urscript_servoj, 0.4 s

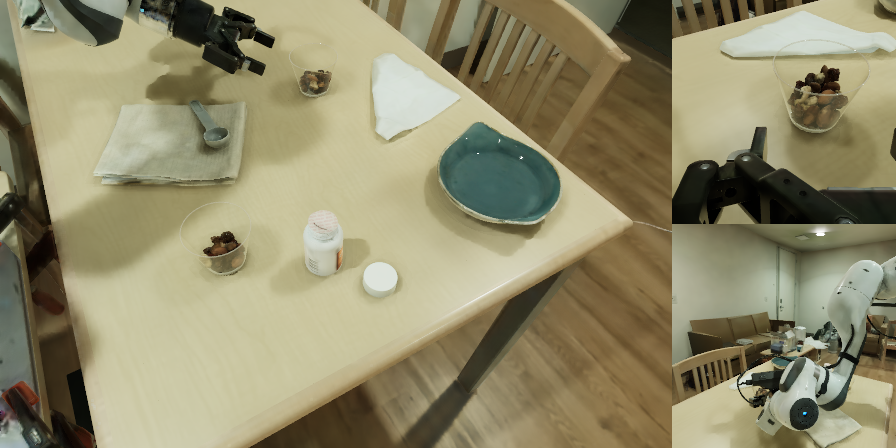R joints 24 44 20 -105 -97 108 -35, 619 283 61, 75 -52 -42, -57 -82 0, 88. Camera 351 -418 506, 32 53 -78, 87 -50 1
servoj([0.4240, 0.7758, 0.3431, -1.8327, -1.6932, 1.8900, -0.6184])
rq_move(0)

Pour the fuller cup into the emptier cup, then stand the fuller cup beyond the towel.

servoj([0.4102, 0.8397, 0.3008, -1.7619, -1.7207, 1.9390, -0.6257])
